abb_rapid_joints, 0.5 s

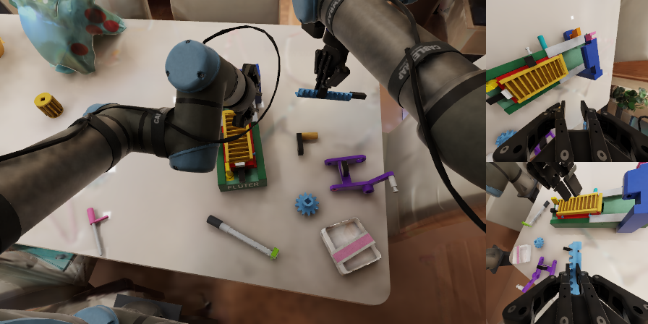R joints -64 -128 -63 -100 111 -90, 605 -51 160, -44 20 -87, 85 40 -34, 14. L joints -91 -91 -125 -24 79 -85, 540 103 183, 50 -19 -85, 85 -10 52, 35. Camera 84 12 758, 45 15 -88, 16 -98 -8
T_ROB_R: MoveAbsJ [-63.9,-127.8,-63.0,-99.7,110.5,-89.6], vmax, fine, tool0;
T_ROB_R: g_MoveTo 14.5;
T_ROB_L: MoveAbsJ [-91.3,-91.5,-124.9,-23.8,78.9,-85.4], vmax, fine, tool0;
T_ROB_L: g_MoveTo 35.4;

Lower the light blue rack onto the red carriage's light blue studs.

T_ROB_R: MoveAbsJ [-63.4,-129.2,-60.7,-101.7,114.3,-84.7], vmax, fine, tool0;
T_ROB_R: g_MoveTo 0.0;
T_ROB_L: MoveAbsJ [-97.9,-91.5,-126.3,-19.5,85.8,-87.6], vmax, fine, tool0;
T_ROB_L: g_MoveTo 35.6;
